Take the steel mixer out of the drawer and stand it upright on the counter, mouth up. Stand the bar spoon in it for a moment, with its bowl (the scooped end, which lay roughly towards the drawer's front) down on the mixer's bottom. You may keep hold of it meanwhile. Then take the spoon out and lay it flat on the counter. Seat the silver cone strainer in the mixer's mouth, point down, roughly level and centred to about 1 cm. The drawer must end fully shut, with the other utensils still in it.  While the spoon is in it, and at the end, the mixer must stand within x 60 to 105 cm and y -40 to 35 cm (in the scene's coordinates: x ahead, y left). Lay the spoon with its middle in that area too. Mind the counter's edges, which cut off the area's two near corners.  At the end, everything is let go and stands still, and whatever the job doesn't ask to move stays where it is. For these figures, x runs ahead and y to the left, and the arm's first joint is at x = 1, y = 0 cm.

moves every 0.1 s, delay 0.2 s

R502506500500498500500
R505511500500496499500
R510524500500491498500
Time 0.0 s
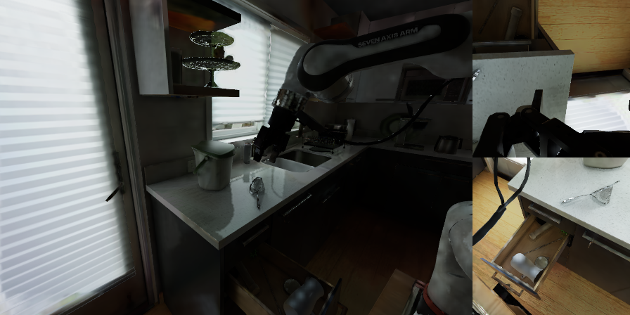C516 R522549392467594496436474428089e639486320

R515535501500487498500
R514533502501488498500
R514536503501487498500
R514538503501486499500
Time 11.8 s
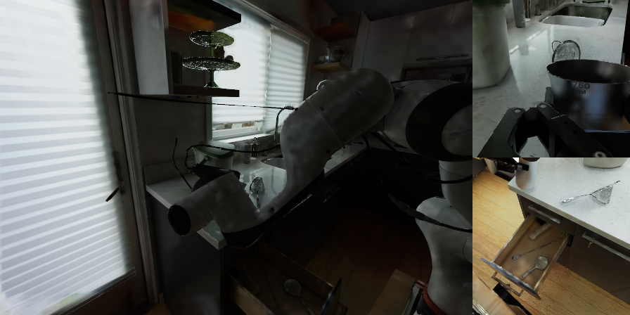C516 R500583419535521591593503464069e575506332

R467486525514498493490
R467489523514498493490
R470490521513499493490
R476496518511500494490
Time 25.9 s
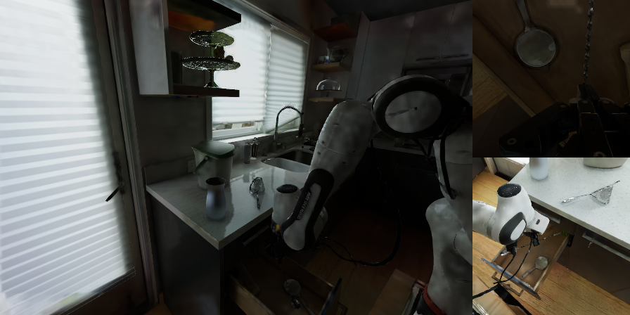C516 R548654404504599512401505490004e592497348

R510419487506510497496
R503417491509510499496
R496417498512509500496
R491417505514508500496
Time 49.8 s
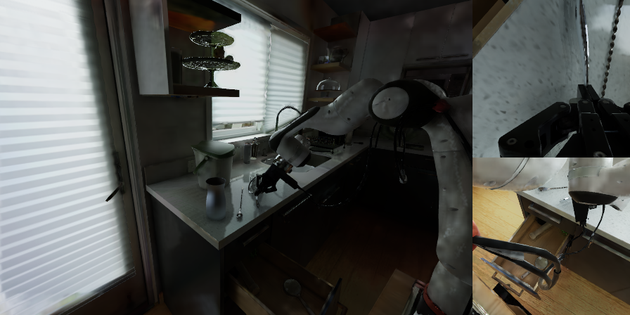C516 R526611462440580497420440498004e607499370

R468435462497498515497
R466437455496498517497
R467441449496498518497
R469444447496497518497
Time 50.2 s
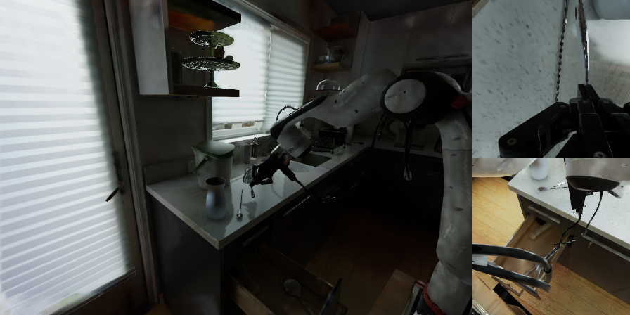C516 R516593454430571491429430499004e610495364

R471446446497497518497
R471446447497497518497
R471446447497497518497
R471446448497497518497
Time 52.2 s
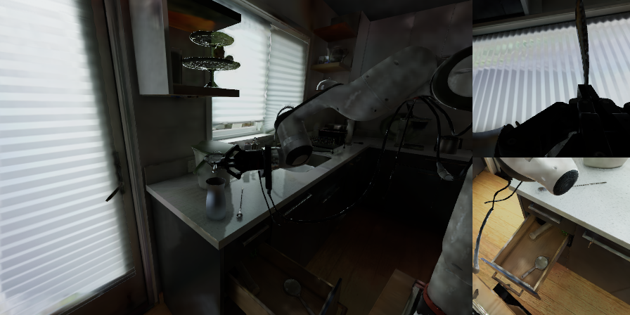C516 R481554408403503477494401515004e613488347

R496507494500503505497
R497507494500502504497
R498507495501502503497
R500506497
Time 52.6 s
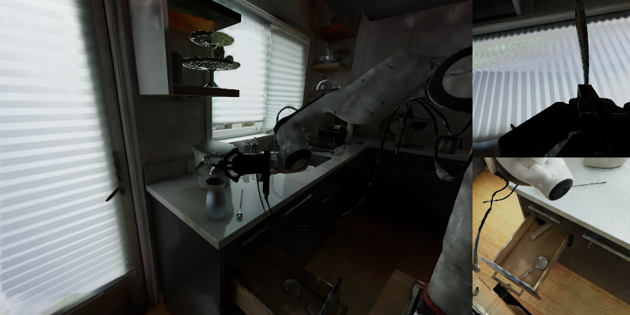C516 R480555406402498478498401516004e612489348

R500504498
R501504498
R501504498
R501504497
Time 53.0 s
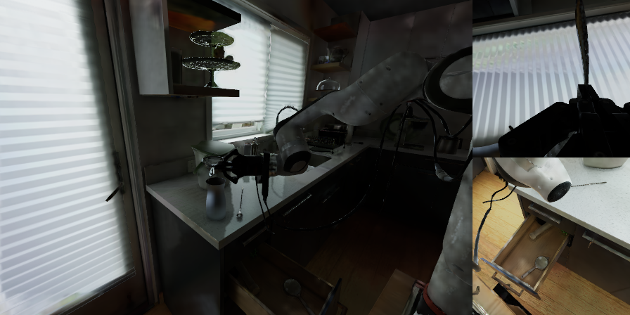C516 R480555406402497478499401516004e611489349

R501503498
hold
hold
R501499502
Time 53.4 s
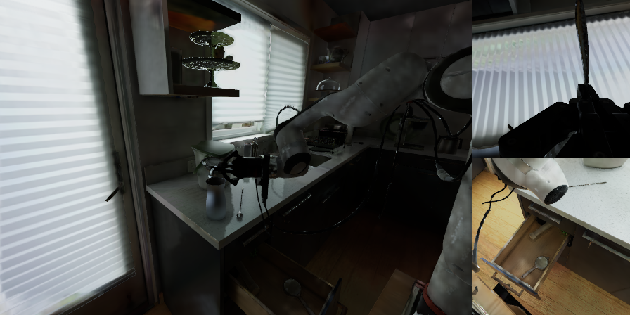C516 R479557405402497479500401515004e611489349

R501499502
hold
hold
hold
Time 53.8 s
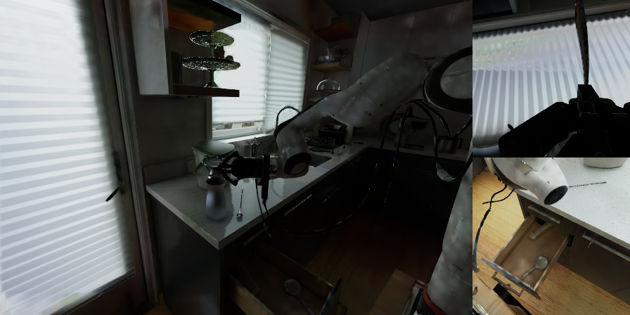C516 R480557405402497480500401515004e611489349

hold
R501506500
R501512500
R502522500
R501528500
R500531501
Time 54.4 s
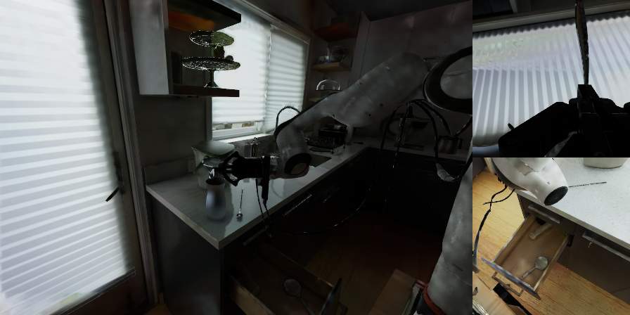C516 R480558405402497480500401515004e611489349

R499527502
R499522502
R499517502
R499514501
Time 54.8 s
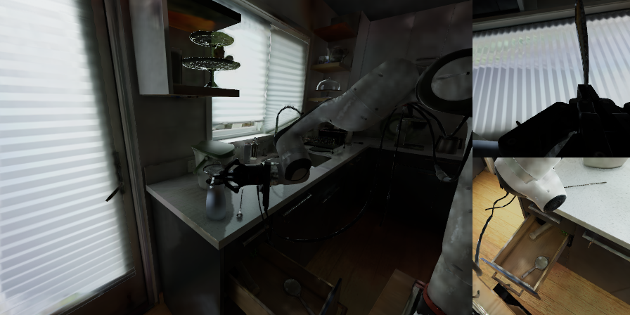C516 R481566405402499480498401514004e609490352

R499512501
R499512501
R499512501
R499509501
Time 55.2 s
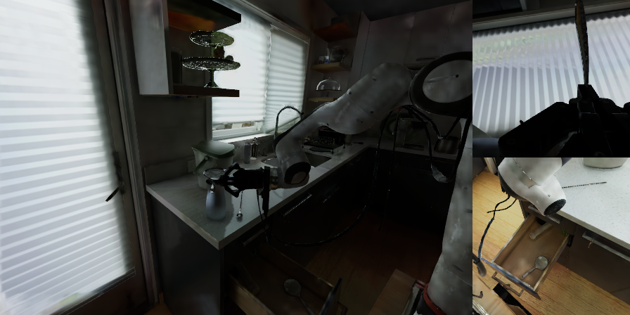C516 R481569405402499480498401514004e608491353

R499508501
R499506501
R499504501499499502540
R499503501499499502540
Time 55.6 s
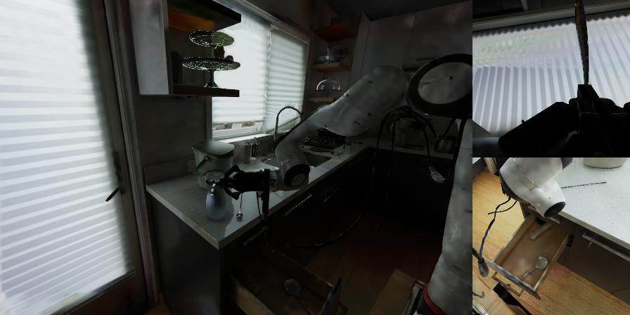C516 R481571405402499480498401514004e608492354

R499503501499499502538
R499503501499499502529
R499504501499499502520
R499504502499500501512
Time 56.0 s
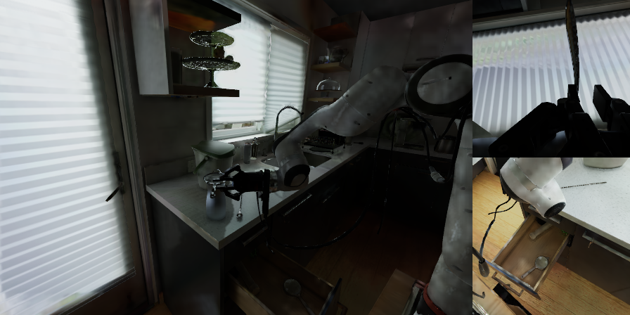C516 R481571405402498480499401515033e607492355

R499504503
R499502503
R499500502
R498499501
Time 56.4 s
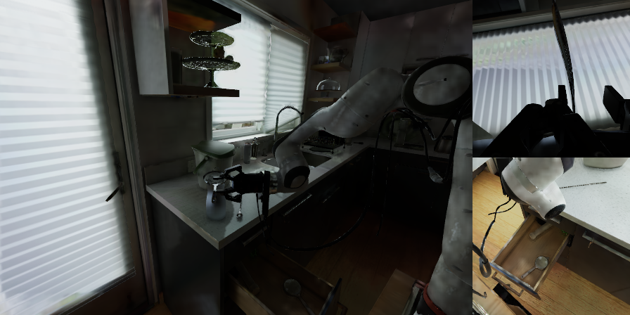C516 R481572405402497480500401516045e607492356

R498499500
R498499500
hold
hold
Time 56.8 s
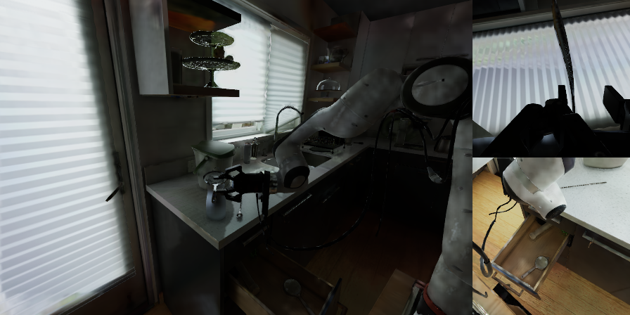C516 R481572406402497480500401515045e607493356

hold
hold
hold
hold
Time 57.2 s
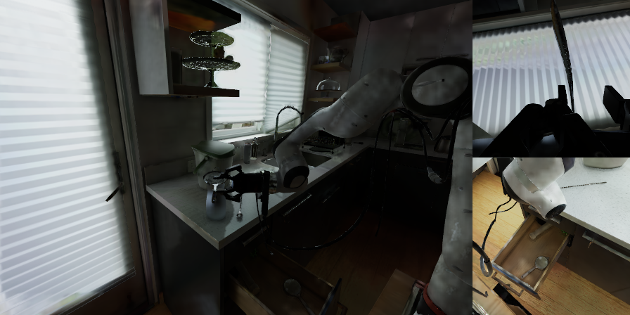C516 R480572405402497480500401515045e607493356

hold
R506501502
R513501503500499498500
R527504502501498496500
R540507500502497494500
R538505496502497494500
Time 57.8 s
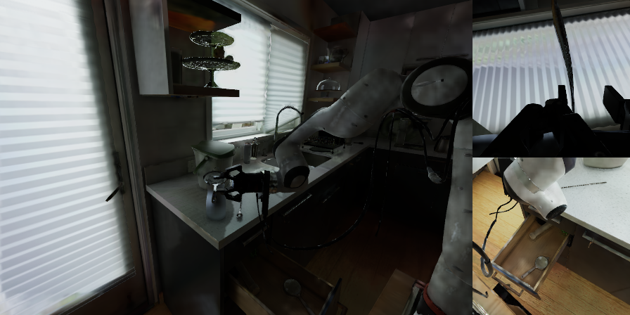C516 R482573407402498481499401515045e607492356

R542508487503496492500
R544512479503495490500
R544515474504495489500
R543521470504495487460
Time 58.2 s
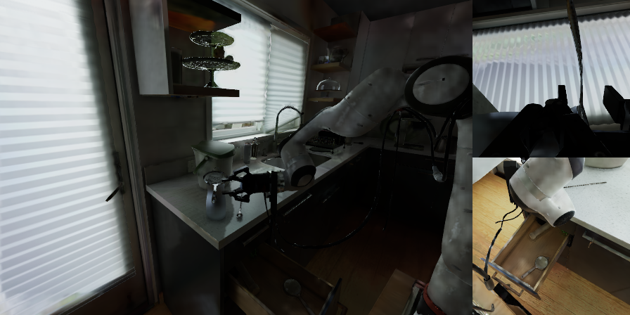C516 R491577408402505479493401511045e610491355

R540526467505495486460
R538530465506495484460
R531524471505496487468
R530525470506496486478
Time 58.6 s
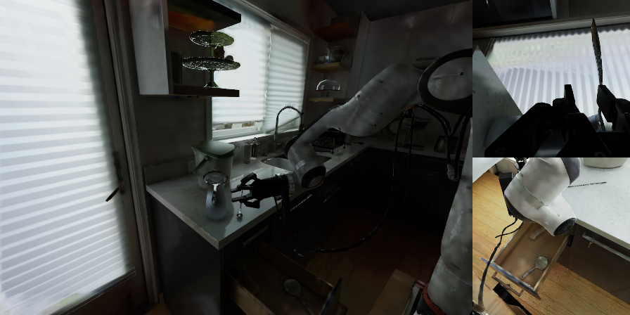C516 R500584401405516474482402507023e613489350

R530528468507496485487
R532532464508495484500
R528526468507496487500
R529527468507495486500
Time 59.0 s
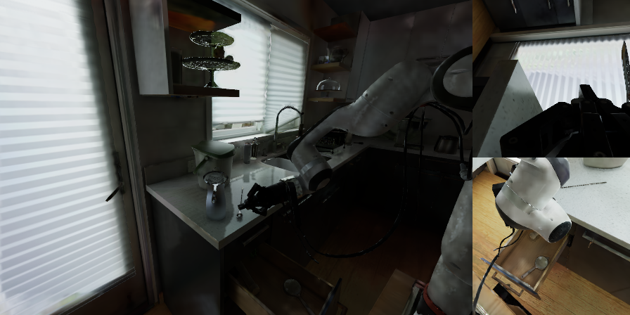C516 R506592395408528472470405502000e615488347

R530529468508495486500
R533533466508495484500
R529527471507496487500
R530527471508495487500
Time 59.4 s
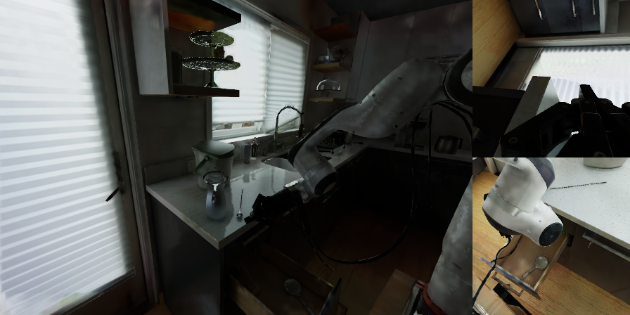C516 R511601387413540470459409496000e616487343

R532528471508495486500
R534532469509494484500
R530526472508495487500
R530527472508495487500
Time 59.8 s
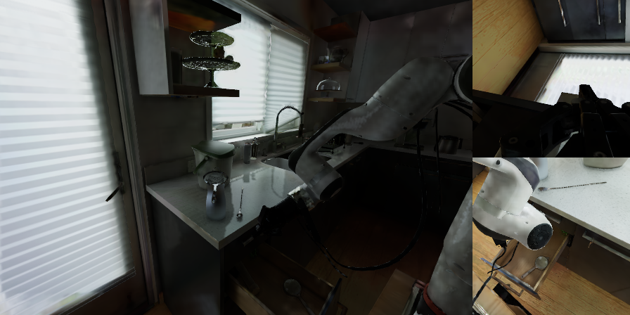C516 R517610380420551469449414490000e617486340

R532528472508495486500
R535532471509494484500
R531526475508495487500
R531527475508495486500
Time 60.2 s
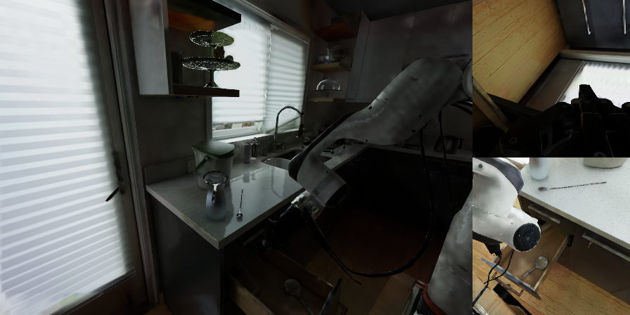C516 R523618373427561469440421484000e617486337

R532528475508495486500
R535531473509495485500
R530526477508496487500
R530527477508496487500
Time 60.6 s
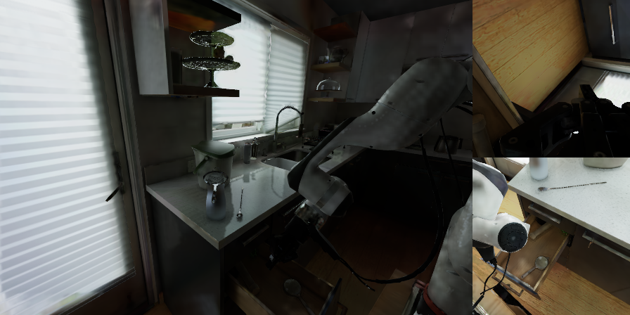C516 R529627365437571470433430477000e616486335

R531528477508497486500
R533532475508497485500
R528528479506497487500
R530528479506497487500
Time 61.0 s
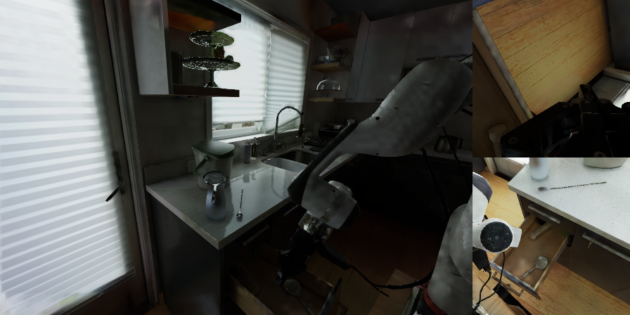C516 R536635358447580472426440469000e615486334

R533529480507497486500
R537531477508497485500
R532525481507497487500
R534524480507497487500
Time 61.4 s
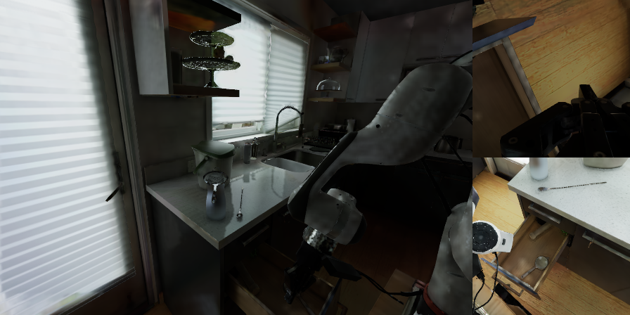C516 R543642351458587474421451464000e612487334

R536524481507497486500
R541526479508497485500
R535521483507497487500
R533525484507497488500
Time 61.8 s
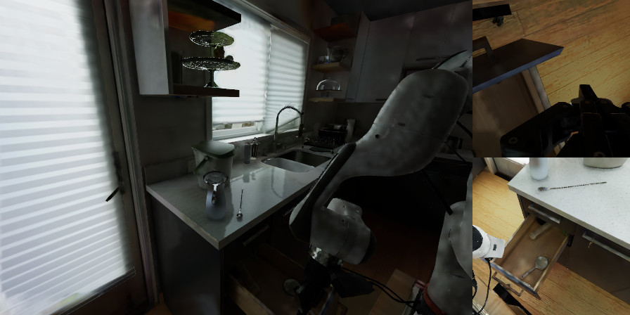C516 R551649344469592477417462459000e607488335

R531530487507496488500
R529531489507496488500
R522539493506496489500
R516545497505496490500
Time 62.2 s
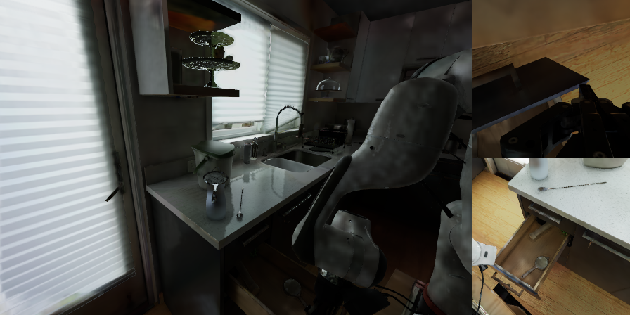C516 R559655338479596482415473455000e599491336

R511542503504497492500
R509537508504497492500
R503525513504497494500
R496513516504498496500
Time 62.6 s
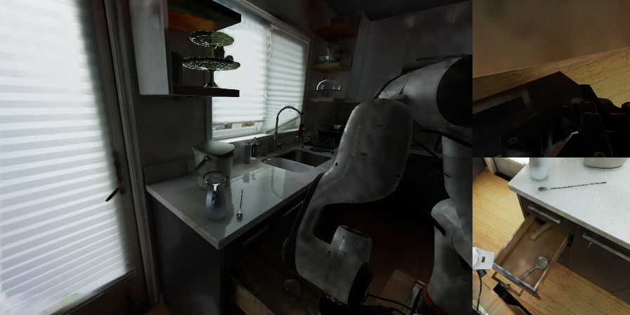C516 R562665335484597483414478453000e588497339

R490505520506498497500
R486501523508499498500
R480500530512498499500
R473501535515498499500
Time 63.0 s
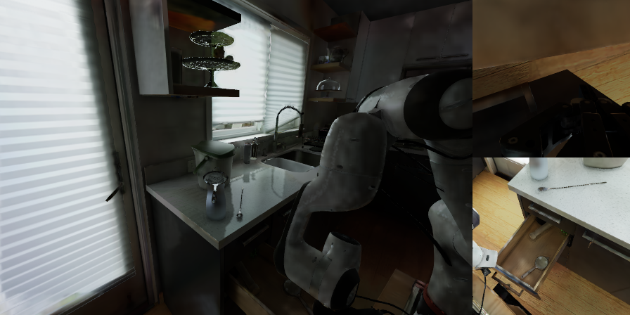C516 R559670339487598486414482452000e580503340

R476500532513498499500
R471500535514499499500
R468500539515499500500
R464500543517499500500
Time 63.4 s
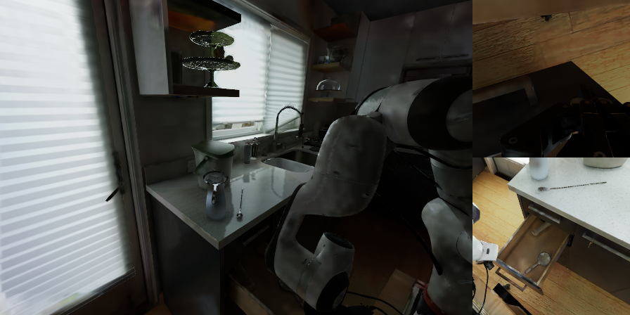C516 R554670344487599495414486450000e577504335

R461501546519498500500
R460501547520497499500
R460501547520497499500
R469501537515498499500
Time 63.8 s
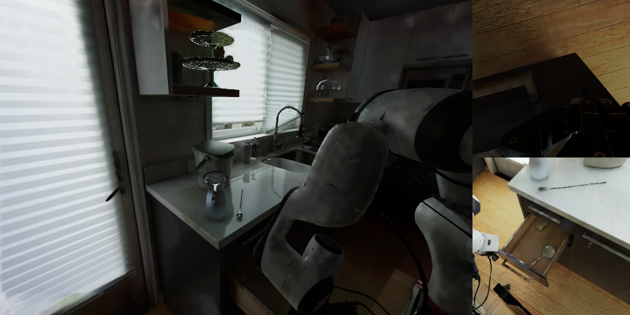C516 R543670355485598511415493448000e572509325

R469502537515498499500
R469502539516498499500
R466501543518498499500
R472501536515499498500
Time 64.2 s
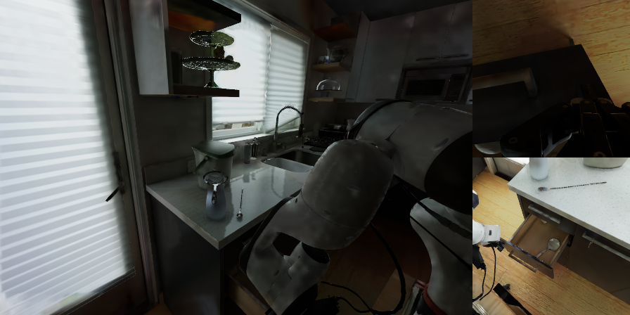C516 R534671363484596523417500445000e568516315

R471502537516499498500
R469502539516499499500
R465502543517498499500
R472502537515499499500
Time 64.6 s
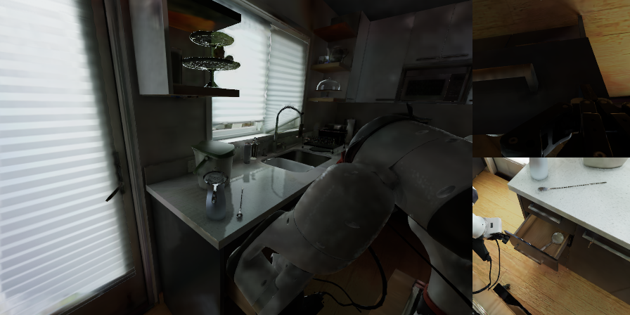C516 R525671372483592535418507443000e564524308

R470502538516498499500
R468502540517497499500
R466501542518497498500
R463502544519496498500
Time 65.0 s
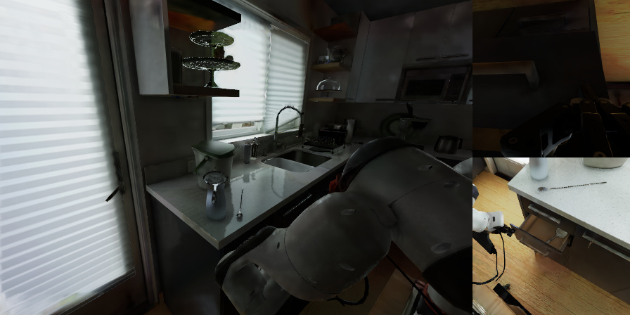C516 R517672380481587546420514442000e560534303

R462502545519496498500
R467502540516496499500
R470502538515497499500
R474501534514497499500
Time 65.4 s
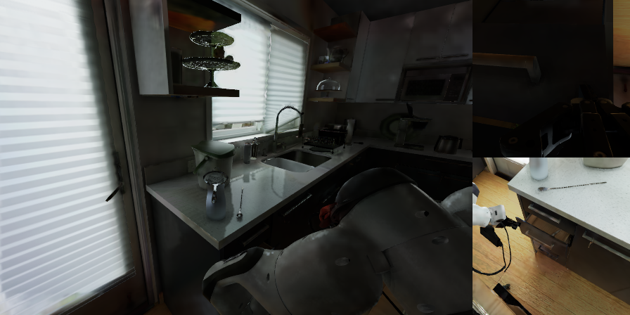C516 R507672389480579557423523441000e557546299

R479500529512498499500
R482499526509499499500
R486498523506500499500
R489498521504501499500
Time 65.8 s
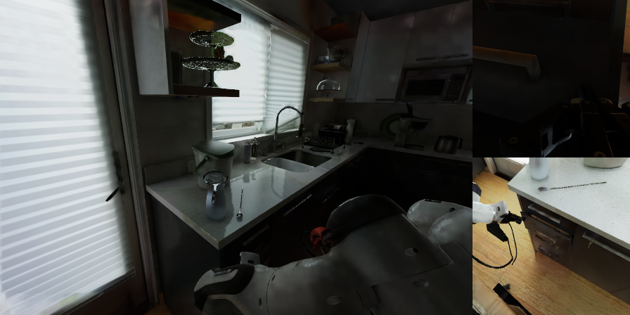C516 R501673396478574564425529441000e555555299

R491497520503501499500
R491497519
R494497517
R495497516
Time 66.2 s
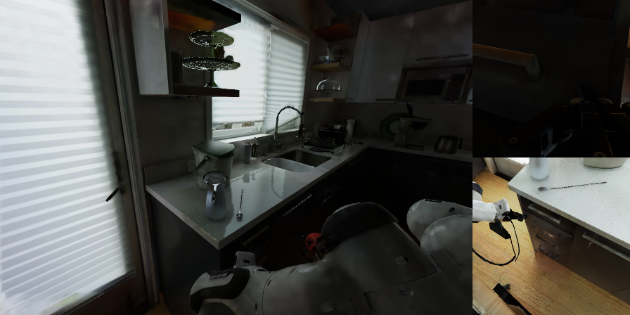C516 R498673398477572565425530441000e554558300

R496497515
R496497515
R496497515
R496497515
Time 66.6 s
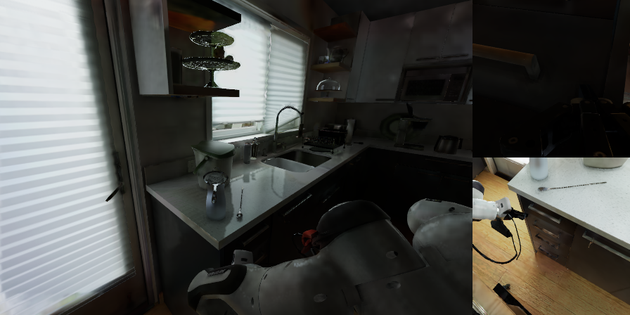C516 R496673400477572566425530441000e554559302

R496497515
R496497515
R496497515
R496497515
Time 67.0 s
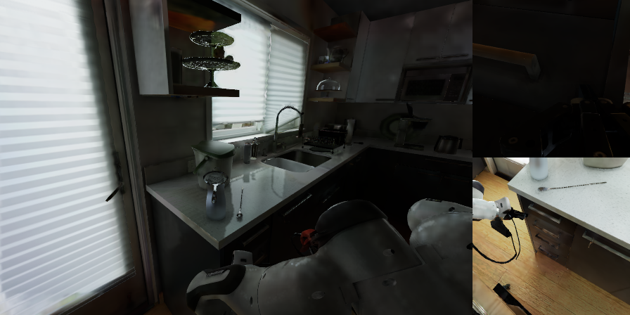C516 R496673400478572566425531442000e553559303

R496497515
R496497515
R496497515
R501493510
R506489505
R517478495500501499540
R527467484500501499540
R535456475500501499540
R540451467498501499540
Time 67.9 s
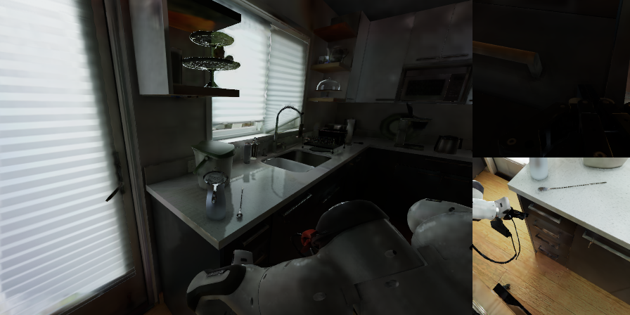C516 R497671400478570568425532442013e555557300

R539457470497501499540
R536465476495501499540
R530479487495501499540
R524489495495501499540
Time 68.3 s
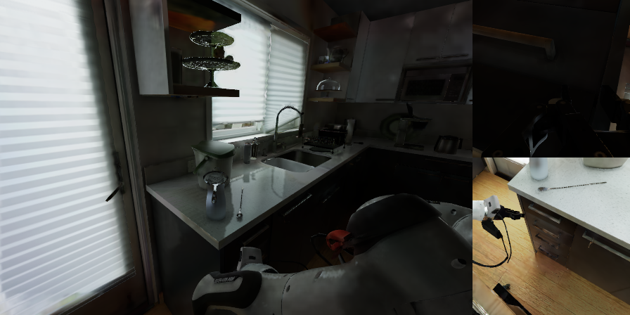C516 R503658391477568570425533443048e560549291

R519496500495501498532
R515499502496501498524
R512500501496501498515
R510500501496501499507
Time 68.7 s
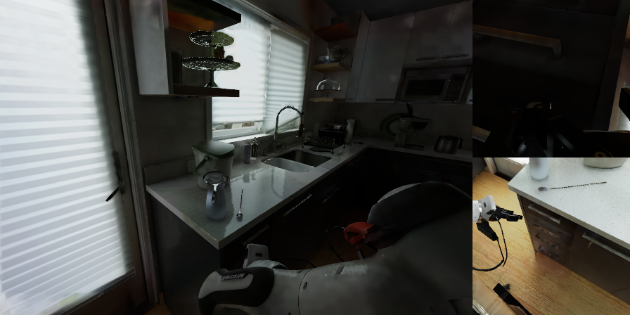C516 R506655390477569569425532442083e563544288

R509499500497501499500
R506499500497501499500
R503500499
R501501498
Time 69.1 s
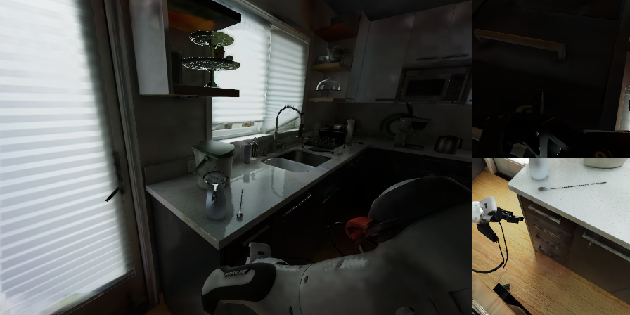C516 R509655390478570568425532442089e564542289

R500502499
hold
hold
hold
